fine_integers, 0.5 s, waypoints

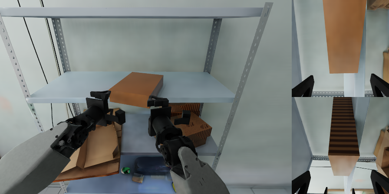R 598 38 381, 96 26 0, 0 -1 -100, 85. L 645 207 381, 96 -28 -4, -4 2 -100, 80. Base. Head 0 28. Camera 147 61 664, 88 0 -47, 0 -100 0
59850,3801,38068,-13279,10065,-10176,8495,64487,20665,38088,-10835,14542,-13848,7964,0,0,0,0,4872

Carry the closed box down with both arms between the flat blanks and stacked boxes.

61495,6148,37086,-12833,11035,-10989,7755,66797,20236,36453,-10922,14273,-13726,7945,0,0,2,0,4851
